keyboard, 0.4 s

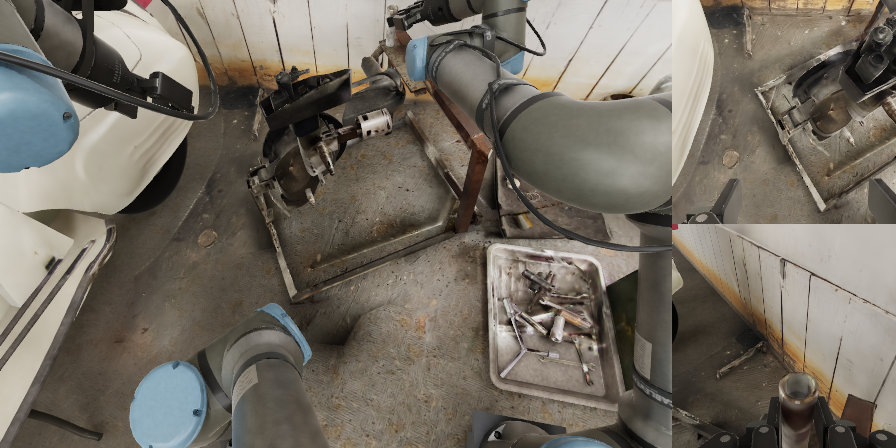R 112 475 828, -62 51 60, 69 0 72, 27. L -279 342 393, 9 89 45, 99 -2 -14, 88. Camera 944, -6 87 49, 100 7 0

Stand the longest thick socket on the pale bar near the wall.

R> z17
